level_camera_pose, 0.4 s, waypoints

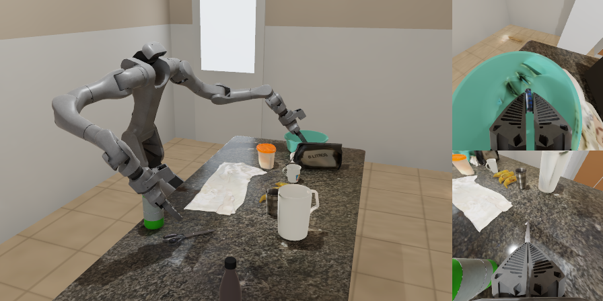R -174 738 1309, 52 82 23, 40 0 -92, 0. L 468 775 2237, 60 80 10, 16 0 -99, 17. Camera 829, 0 34 94, 100 0 0
R457685577552582523540500408000 L617694809560580510516500401017

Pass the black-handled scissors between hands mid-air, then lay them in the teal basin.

L618697810558581510516500401014
